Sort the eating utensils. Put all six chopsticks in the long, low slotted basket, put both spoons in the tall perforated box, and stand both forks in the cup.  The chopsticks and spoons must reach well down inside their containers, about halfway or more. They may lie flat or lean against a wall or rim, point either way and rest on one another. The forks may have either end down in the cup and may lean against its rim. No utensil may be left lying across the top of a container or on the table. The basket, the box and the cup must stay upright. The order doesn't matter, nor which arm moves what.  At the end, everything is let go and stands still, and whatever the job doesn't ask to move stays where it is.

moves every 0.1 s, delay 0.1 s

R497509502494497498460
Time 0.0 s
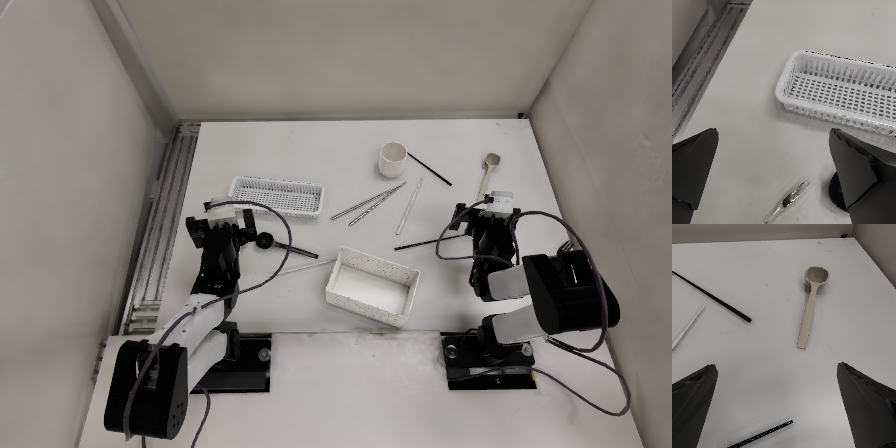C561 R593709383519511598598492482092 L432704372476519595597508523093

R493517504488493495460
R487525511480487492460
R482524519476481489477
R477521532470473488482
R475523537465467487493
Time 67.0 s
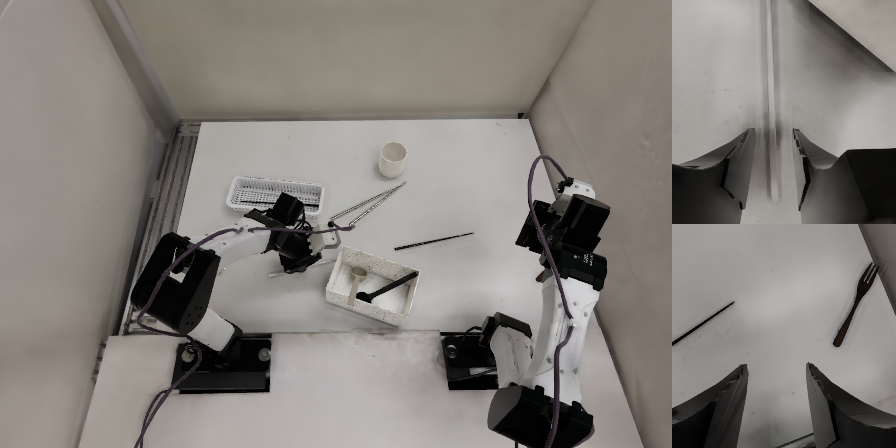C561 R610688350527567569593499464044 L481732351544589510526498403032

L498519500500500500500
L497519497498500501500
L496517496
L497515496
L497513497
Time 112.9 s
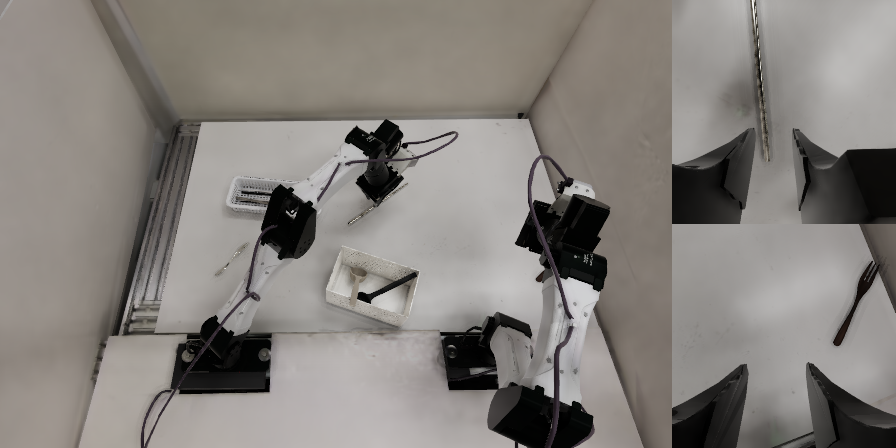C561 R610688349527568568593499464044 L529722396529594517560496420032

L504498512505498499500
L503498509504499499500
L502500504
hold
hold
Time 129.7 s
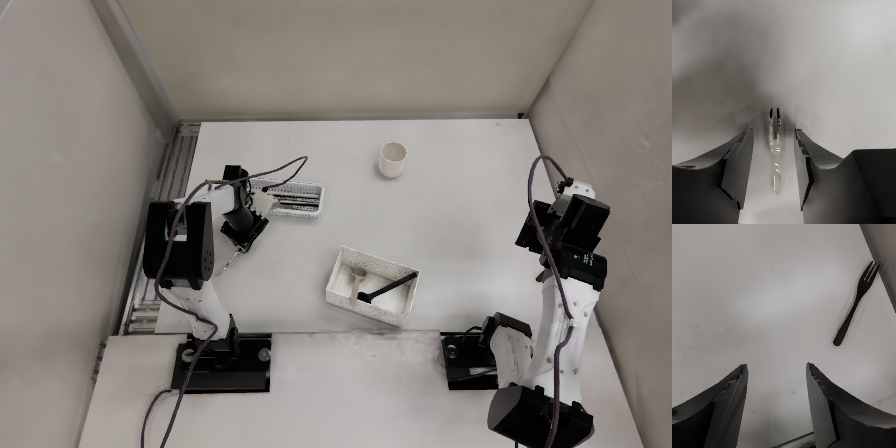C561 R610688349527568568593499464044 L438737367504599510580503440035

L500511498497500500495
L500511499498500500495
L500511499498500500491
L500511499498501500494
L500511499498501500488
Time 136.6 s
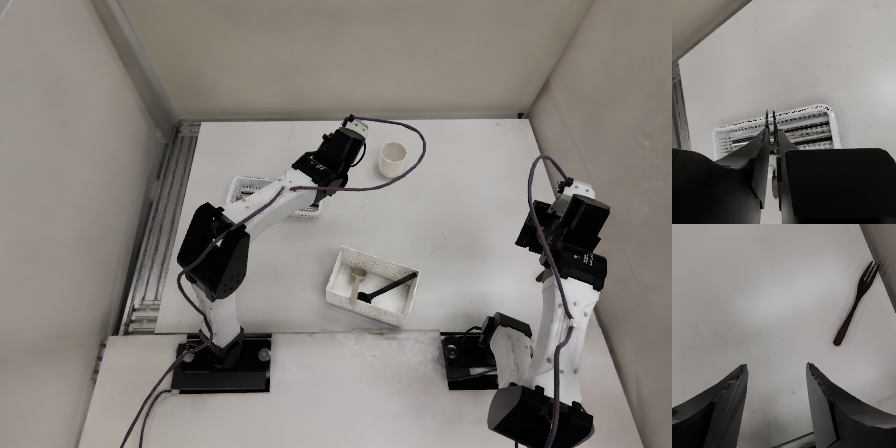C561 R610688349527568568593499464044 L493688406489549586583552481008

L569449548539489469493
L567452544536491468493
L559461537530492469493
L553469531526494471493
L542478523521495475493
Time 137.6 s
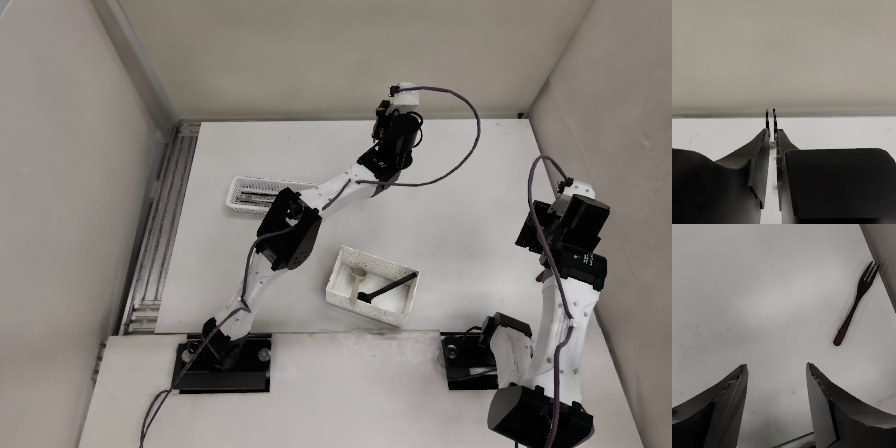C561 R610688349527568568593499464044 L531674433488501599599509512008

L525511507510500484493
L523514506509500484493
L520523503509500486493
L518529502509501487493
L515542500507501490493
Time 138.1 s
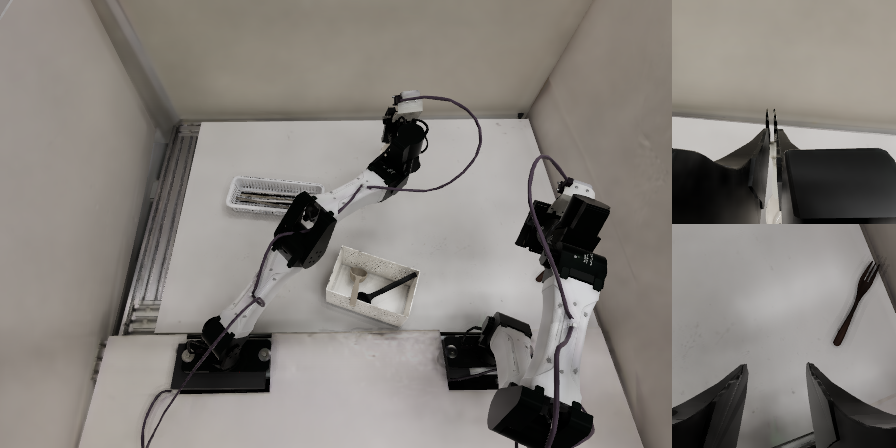C561 R610688349527568568593499464044 L536682437486496599599498514008

L513552499505501492493
L510551498503501494493
L509549496502501496493
L508537495501501496493
L507528495501501496493
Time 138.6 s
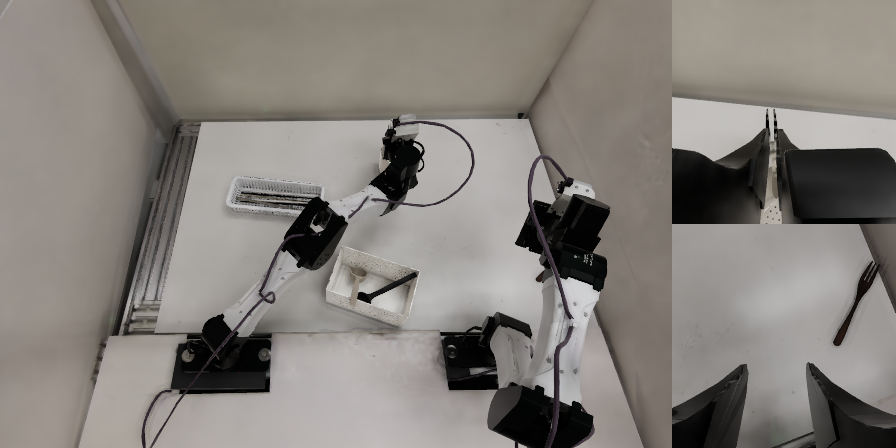C561 R610688349527568568593499464044 L538702439486495599599496514008

L507518494502501496519
L506510494502501496519
L506507494502501496517
L506505494502501496500
L506505494502501496500
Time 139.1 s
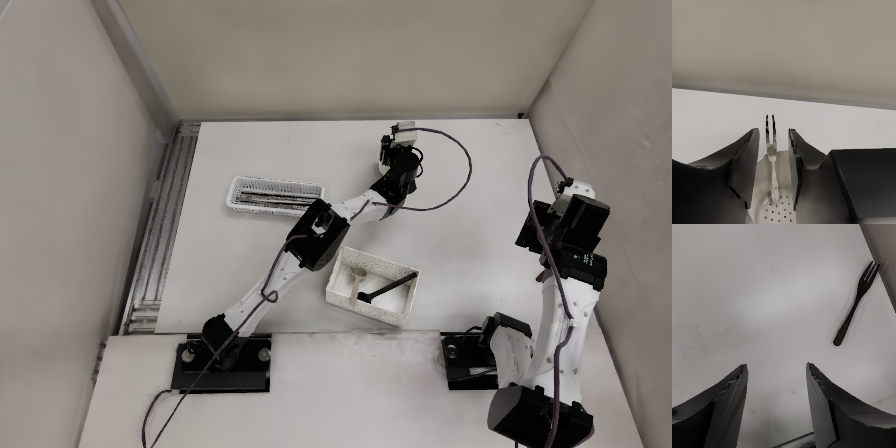C561 R610688349527568568593499464044 L538705439486495599599496514026

L506505494502501496500
L506506494501501497500
L504508496
L501509498
L499507500
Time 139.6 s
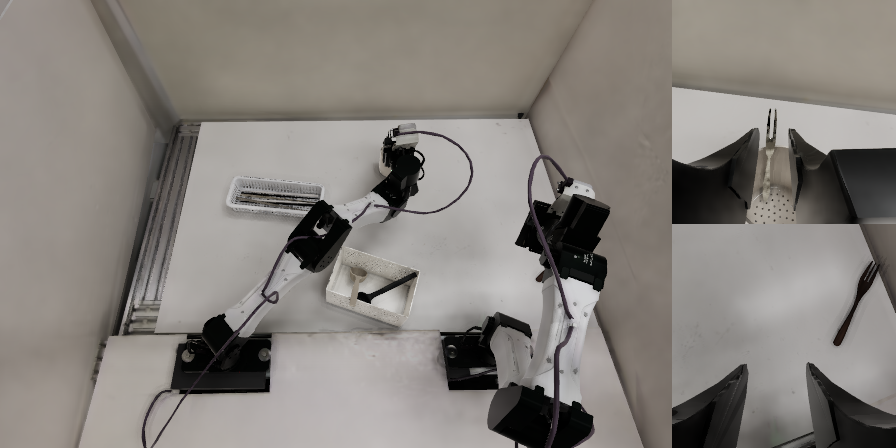C561 R610688349527568568593499464044 L540705437487493599599492513026

L498503501
L498500501
L498499501
L498499501
L499498501
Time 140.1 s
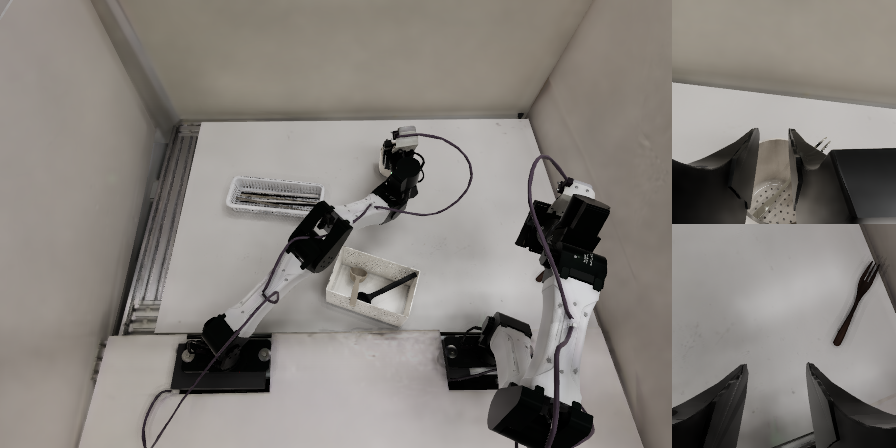C561 R610688349527568568593499464044 L540707437487494599599493513026

L499497501
L500497500
L500497500
L500497500
L500498500
L500497500
R505504501500502500491 L500493500500500501500
R511507502500504500491 L500488500499500502500
R522518503499509500493 L499475500
R532527503498514501500 L498462500500501501500
R545541502496519502500 L491454500500501501519
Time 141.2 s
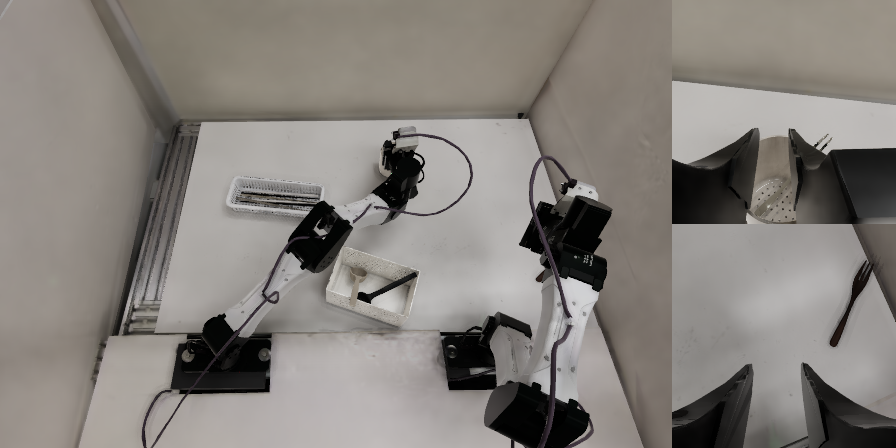C561 R613690349530568567592499460036 L540708437487495599599495513026

R554550502495524502500 L484445499500502501519
R556553499494525503500 L474444497499503503514
R553552498494525503500 L466447498498503504500
R544543497496521502500 L459454497496503505500
R537535497497518501500 L457459496495503506500
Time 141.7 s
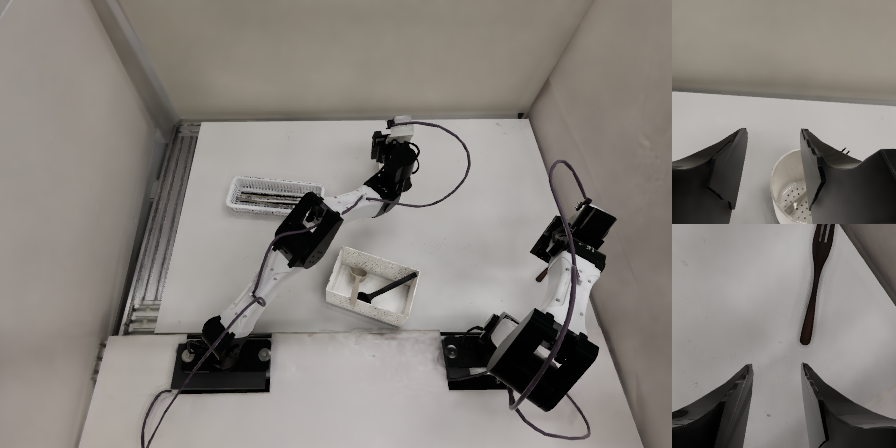C561 R631714348540580544576498436036 L530696435487500599599501513045

R526525497497513501500 L455464491493504506500
R519520496497510501500 L455466488492505506500
R512512496498507500500 L452468483491505506500
R508505496500505499500 L449470480490505505500
R505503496500504499500 L446474475489505504500
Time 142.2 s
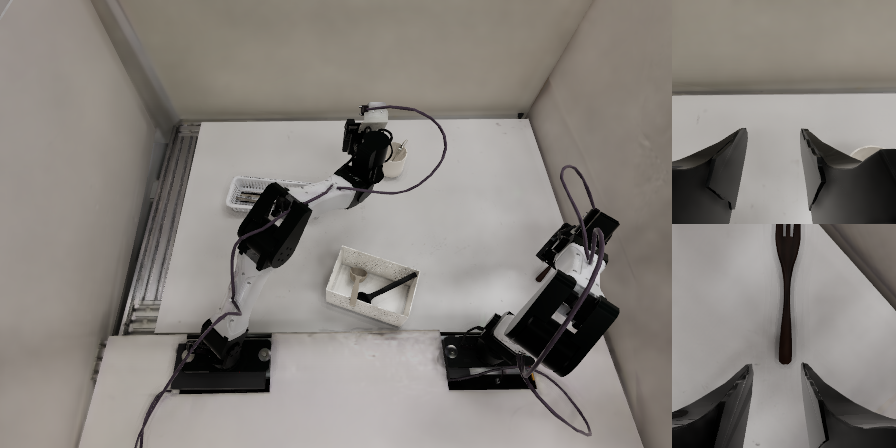C561 R637721347542583538571497429036 L511687430489510599599512510045

R504503496500504500500 L444479472488505504500
R503503495499504500500 L442484465486504503500
R502504495499504500500 L441488461484504503500
R502504496499503500500 L438493452482504501500
R501503497 L436497446480505501500
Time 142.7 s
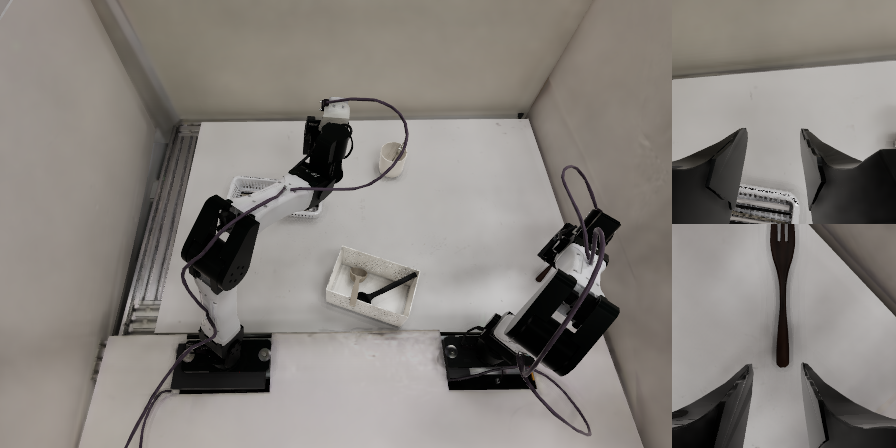C561 R638722347543582537569497427036 L486680417490525596598518506045

R501502498 L435503439479504499500
L437507434478504498500
L442514429477504497500
L446519425476504496500
L451523422476504494500
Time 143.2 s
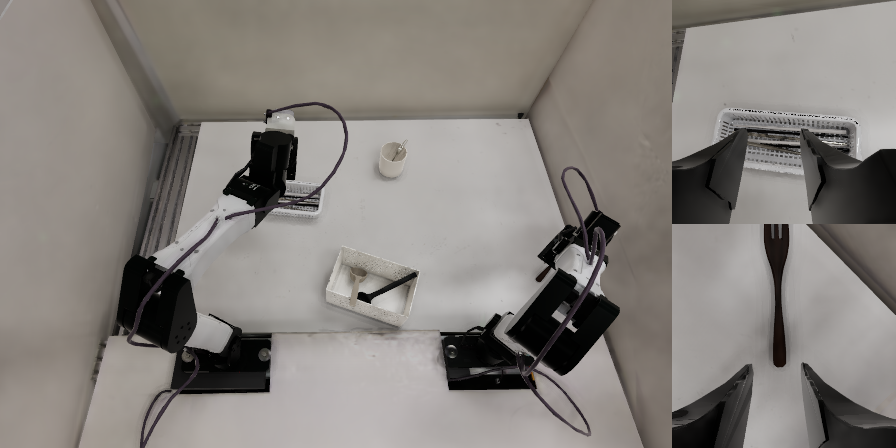C561 R638722346543583536568496427036 L462678396491543590599517502045

L454526420476504492500
L461526424478503491500
L466525429480503490500
L475523441483503491500
L481521451486502492500
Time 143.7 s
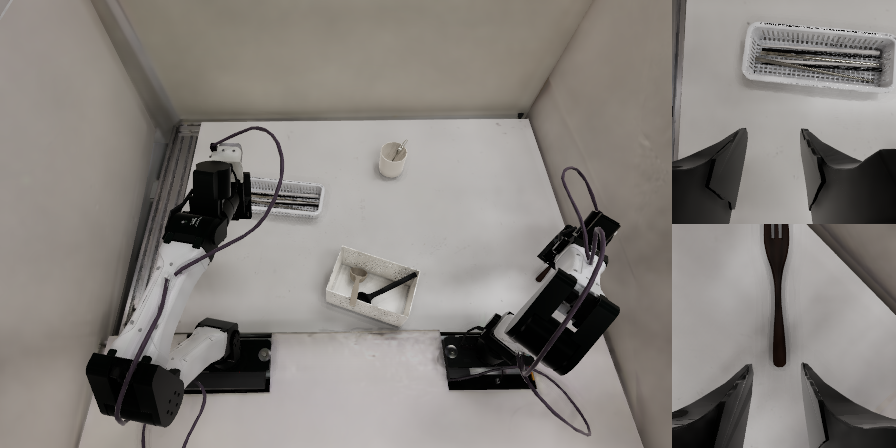C561 R638722346543583536568496427036 L442683369493561579600507503045

L488516465490502495500
L491512476493501497500
L496508487495502498500
L499505493497502499500
L502504496498503499500
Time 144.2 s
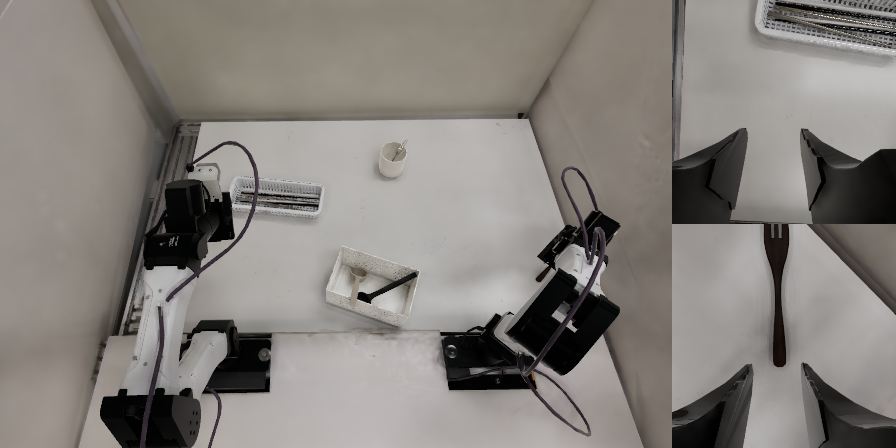C561 R638722346543583536568496427036 L435686359494568574600502506045

L503503497498503499500
L503503498498503499500
L502502498
L501502499
L501501499
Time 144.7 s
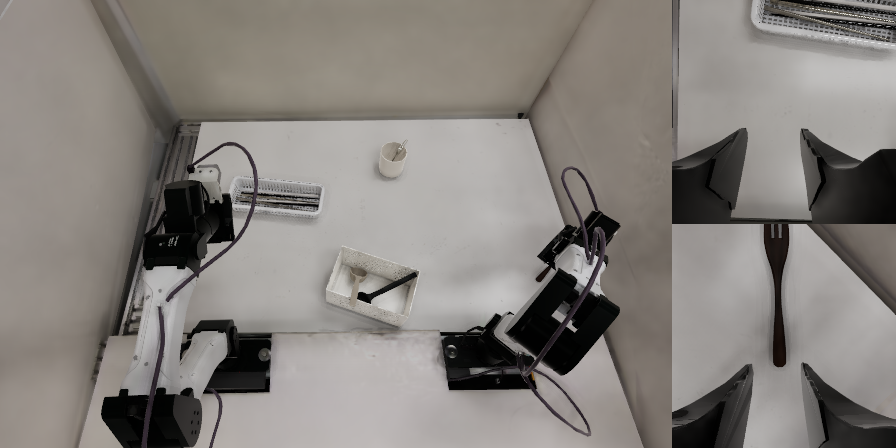C561 R638722346543583536568496427036 L435687358496569573600501504045

hold
hold
hold
hold
R501503502502500499500
R503506504504499497500
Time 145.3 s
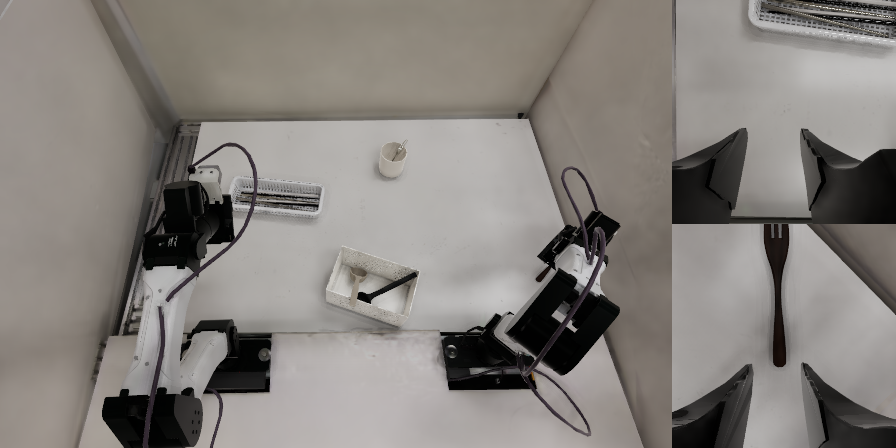C561 R638722346543583536568496427036 L436687358497569572600501503045

R503517503504499497500
R503525503504499497500
R501528502503499499500
R500526503502499499500
R502516505503499499500
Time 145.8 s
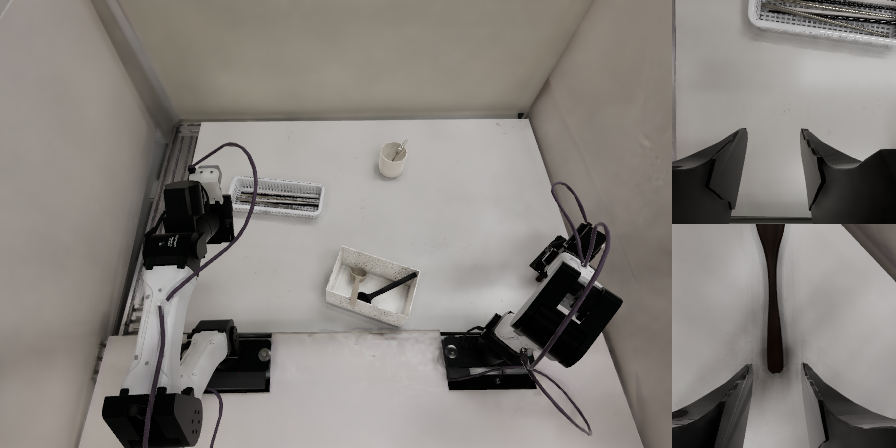C561 R637733344543583535567496426036 L436687358497569572600501503045

R504510507503499498500
R503506506503499498500
R501506504501499499500
R498508501
R496509499
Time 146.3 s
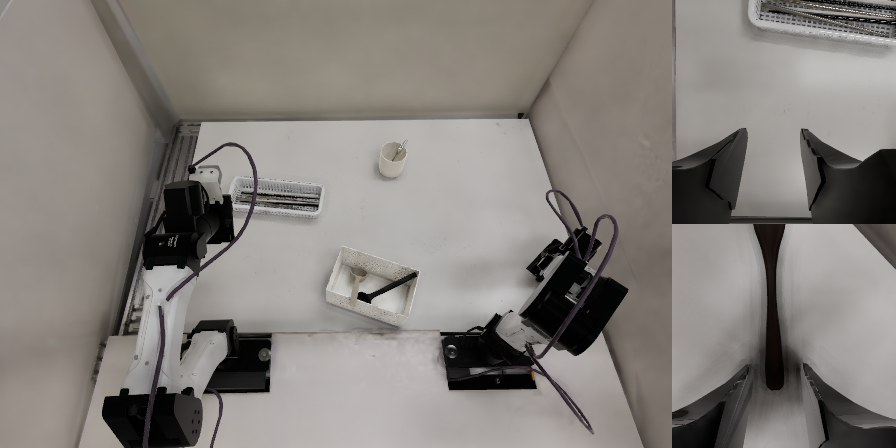C561 R638737345545582537568497426036 L436687358497569572600501503045

R494509497498499502500
R493510495497499503500
R492510494497499504492
R492510494497499504492
R491511493496499504487
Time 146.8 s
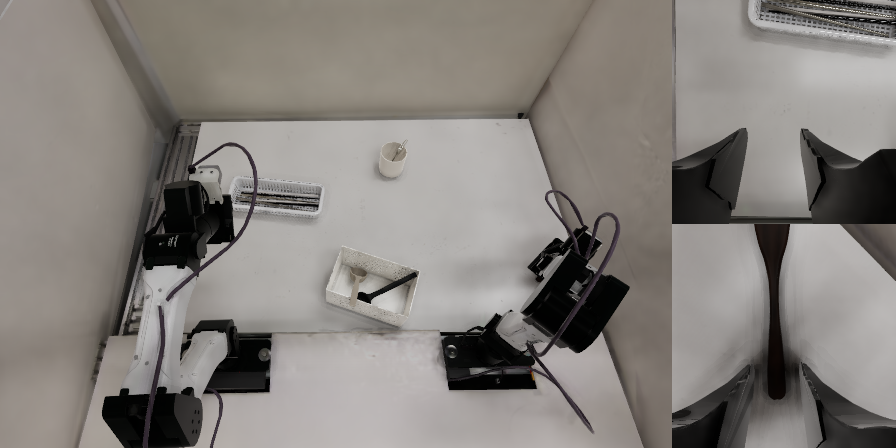C561 R639737347545580540568498427029 L436687358497569572600501503045

R492511492496500503491
R492510492495500503487
R492510491495500504491
R492510491495500504480
R491511491495500504484
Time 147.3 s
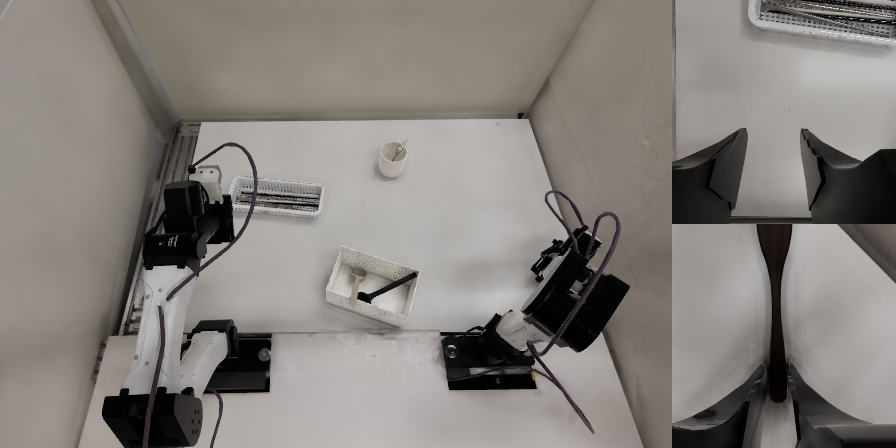C561 R639737347546579540568498427014 L436687358497569572600501503045

R491510491495500505488
R491510491495500505488
R491510491495500505488
R490510491495500505490
R491510491495500505490
R491510491495500505490
R491510491495500504490
R491510491495500504490
R490511491495500505490
R491510491495500505490
R491510491495500504490
R491510491495500504490
R490511491495500504490
R491510491495500504490
R491510491495500504490
R491510491495500504490
R487506488493500506490
R484501484491500508490
R484489484491500508490
R485477485492500507490
R491467492495500504490
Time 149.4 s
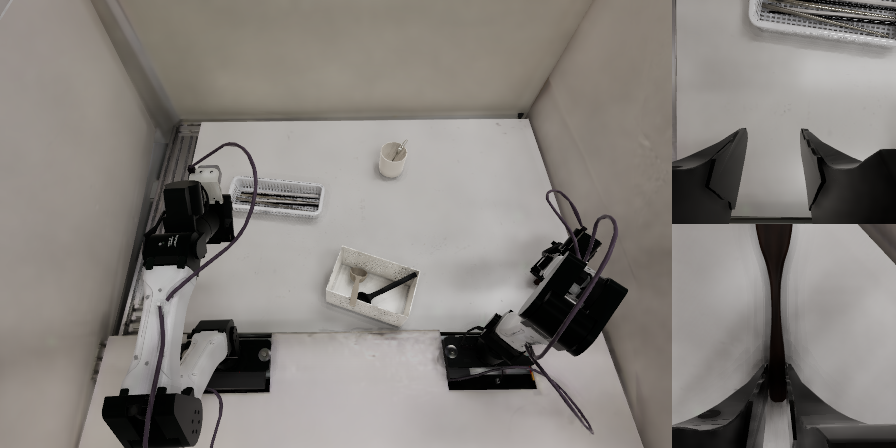C561 R636737344542583536568497427012 L436687358497569572600501503045

R500456501500500500490
R508454509504499496490
R511456513506499494490
R510467511506499494490
R510474510505499495490
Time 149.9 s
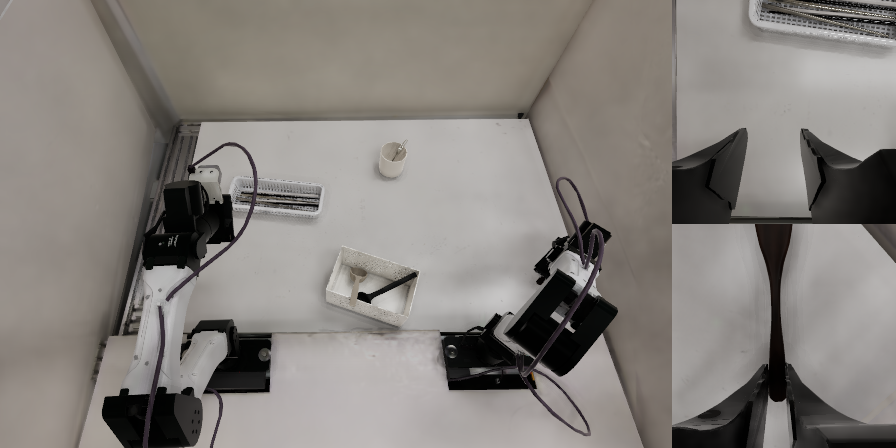C561 R634728342539586532568497427012 L436687358497569572600501503045

R510478510505499495490
R511478511505499495490
R512477513506499494490
R512477513506499494490
R511479512506499494490
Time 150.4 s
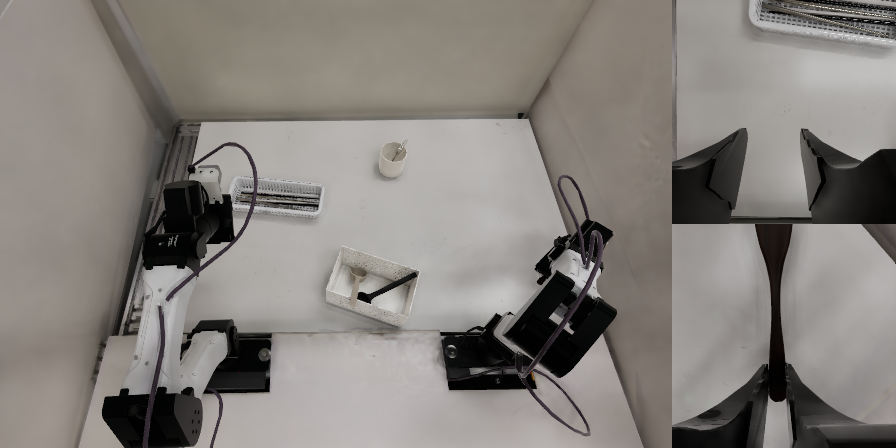C561 R634726342539586532568497427012 L436687358497569572600501503045

R507486508504499496490
R503494504502500498490
R501498502
hold
hold
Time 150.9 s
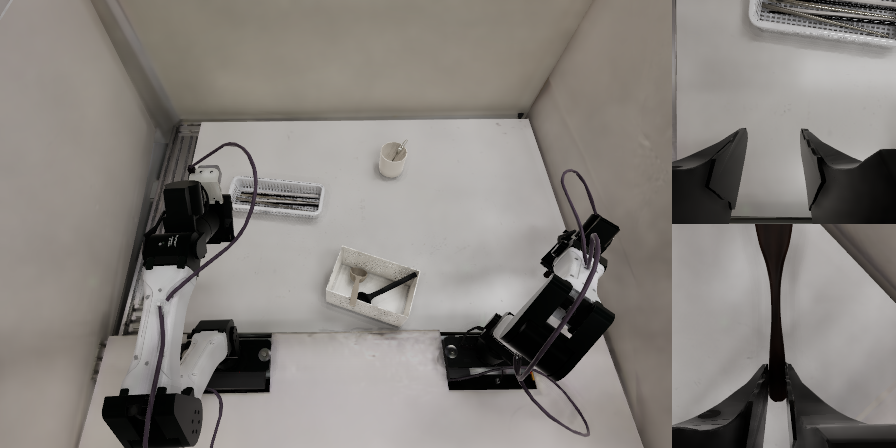C561 R636722344542583536568497427012 L436687358497569572600501503045

R495496500501501503490
R489492499501502506490
R478480508506504512490
R468472517510506517490
R454463532516507525490
R442460543520507532490
R432459551520507538490
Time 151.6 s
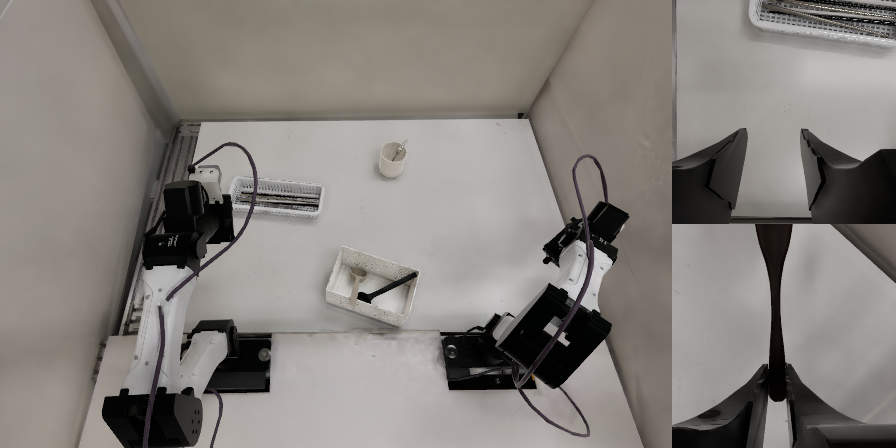C561 R629709353533582546564517425012 L436687358497569572600501503045

R429460553519507542490
R427463555515506546490
R427467554512505549490
R427469554507504551490
R426467554503503552490
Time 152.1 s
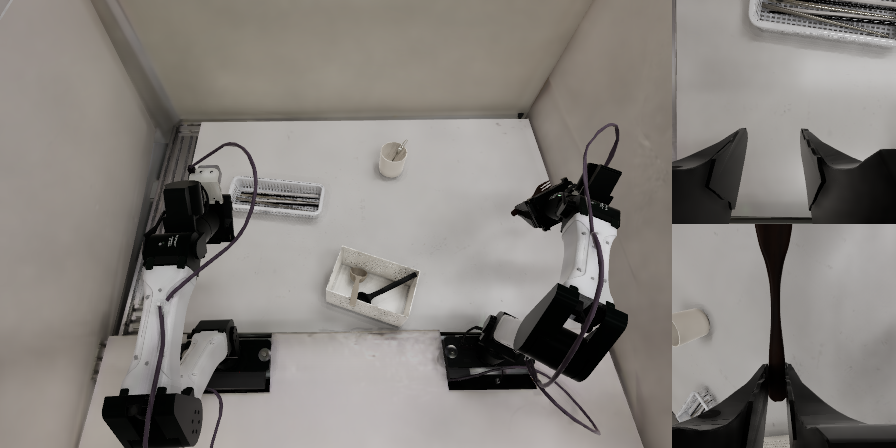C561 R608693373502577563547555431012 L436687358497569572600501503045

R427465554498502552490
R427465553495501553490
R427467552489500552490
R428468551485499552490
R433470549483497548490
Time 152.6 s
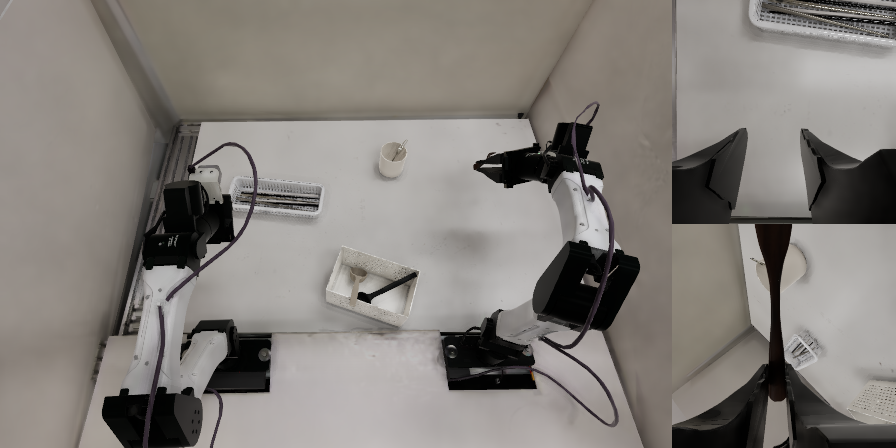C561 R581679398458566562507570429012 L436687358497569572600501503045

R437474545481496544490
R446480538481495536490
R452483533482494531490
R459488525482494526490
R462491519481494524490
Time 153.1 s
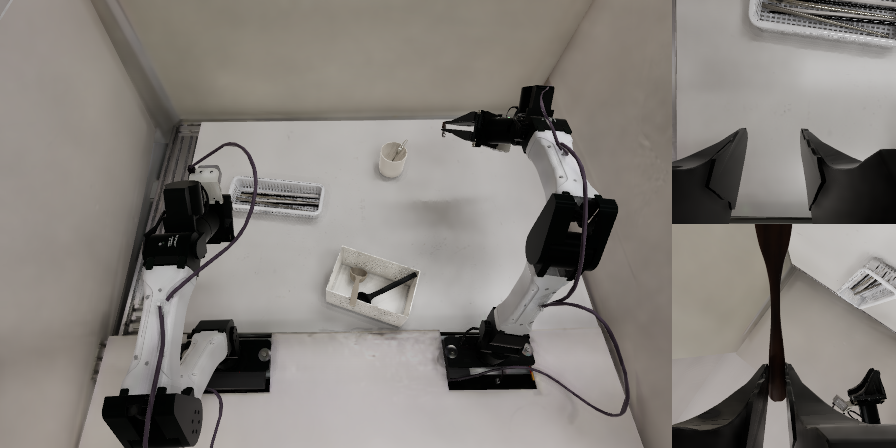C561 R564671415433554551486558420012 L436687358497569572600501503045

R464495516479494523490
R464497515478494522490
R465501515477493520490
R466503514477493519490
R468506512478493517490
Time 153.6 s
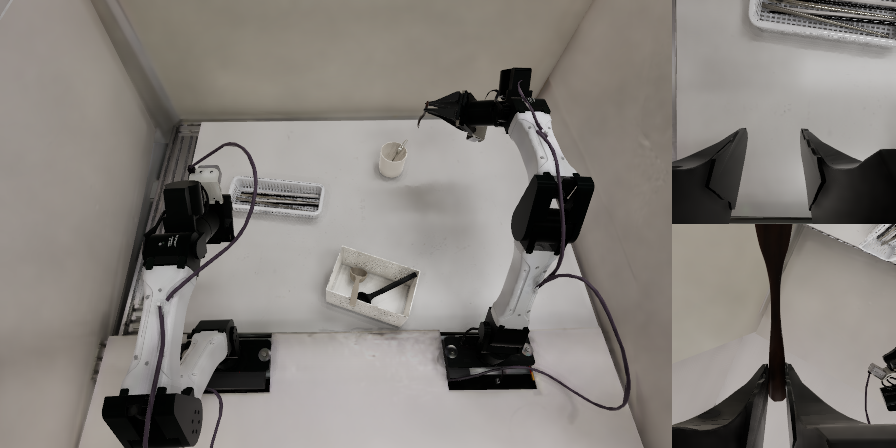C561 R554667425421546540480543412012 L436687358497569572600501503045

R471509510478493516490
R475518509482494513490
R478527510486494510490
R483537504487496507490
R486539501489496506490
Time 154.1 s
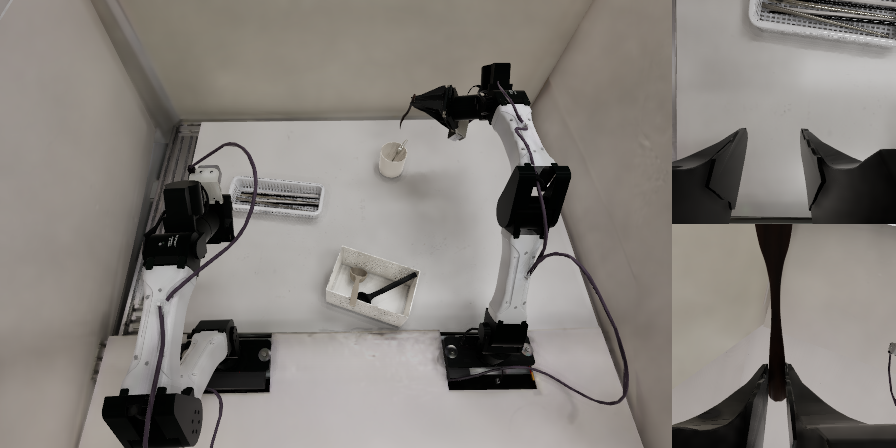C561 R547673432414541530480526406012 L436687358497569572600501503045

R489535497490497505490
R490534495490497505490
R490535495490497504490
R490536495490497504490
R490539495490497504490
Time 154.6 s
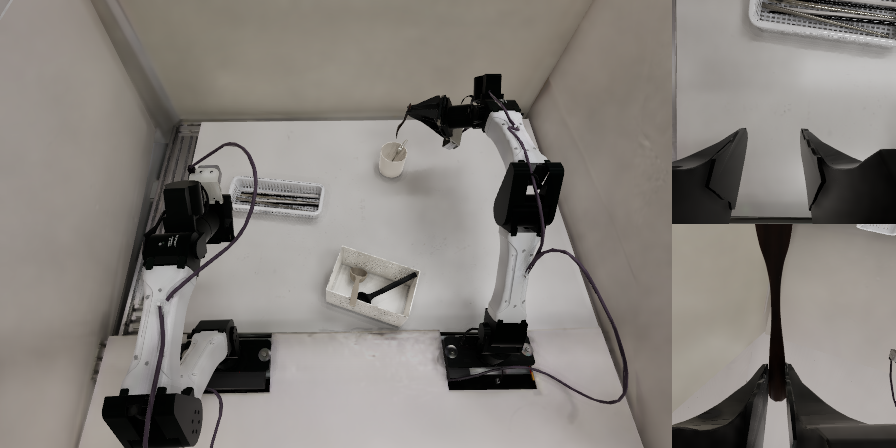C561 R547681433414542529480523405012 L436687358497569572600501503045

R490541494490497504490
R490544494490497504490
R490546494489497504490
R490543493489497504490
R490539492488497504490
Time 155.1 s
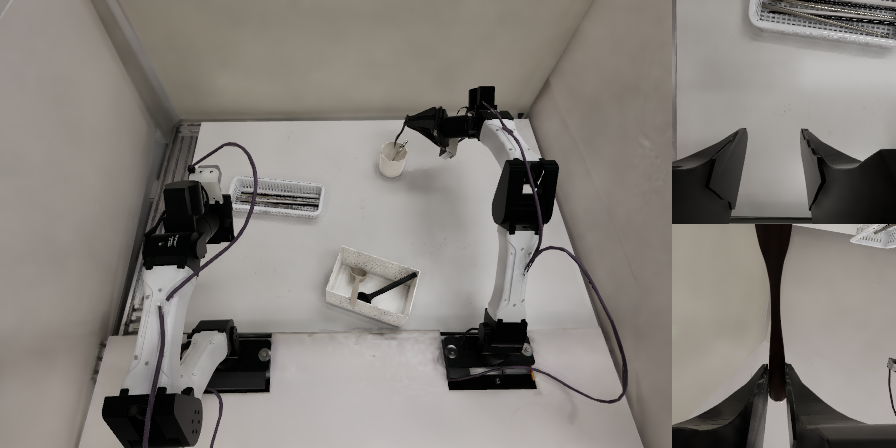C561 R547690433414543527480519404012 L436687358497569572600501503045

R490529491490497504518
R490521491491497504518
R490517491492497504517
R490516490492497504500
R490516490492497504500
